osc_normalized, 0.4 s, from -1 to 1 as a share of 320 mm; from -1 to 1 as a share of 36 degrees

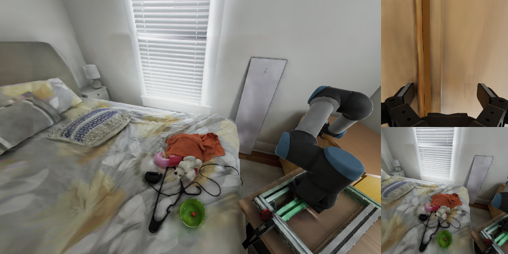R 248 -819 38, -43 -56 -70, -43 -55 71, 85. Camera -61 661 696, 75 -35 -57, -41 -91 3

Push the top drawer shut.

[-0.011, -0.017, 0.000, 0.000, 0.000, 0.000, -1.00]
